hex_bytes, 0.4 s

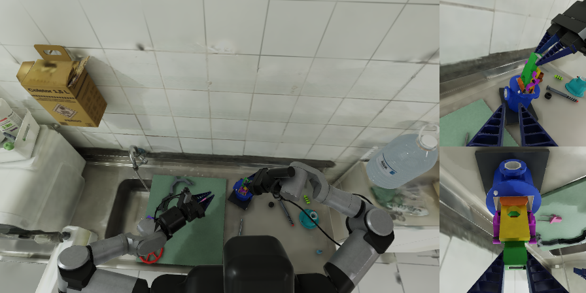R 104 991 368, -43 86 27, -53 0 -85, 26. L -52 988 311, 75 21 63, 66 -27 -70, 19. Camera 1170, -1 88 48, 100 1 0

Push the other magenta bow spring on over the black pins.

8538048A3800800800FFF800800800800800800D0D
